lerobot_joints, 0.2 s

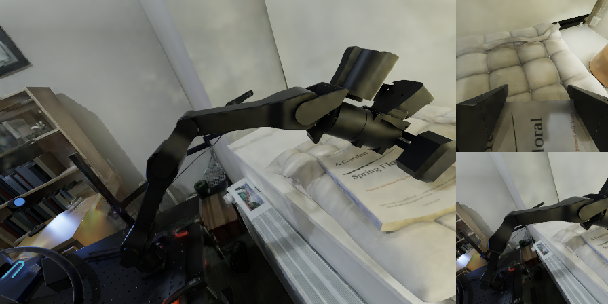R joints -13 138 125 -26 0 1, 639 -144 149, 75 -17 -63, -23 -97 -1, 79. Camera 322 -384 411, -1 91 -42, 91 -17 -38
{"j1.pos": -12.7, "j2.pos": 138.2, "j3.pos": 125.3, "j4.pos": -26.4, "j5.pos": 0.1, "j6.pos": 0.6, "grip.pos": 92}

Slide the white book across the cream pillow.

{"j1.pos": -12.7, "j2.pos": 137.7, "j3.pos": 124.5, "j4.pos": -28.2, "j5.pos": 2.1, "j6.pos": 2.3, "grip.pos": 94}
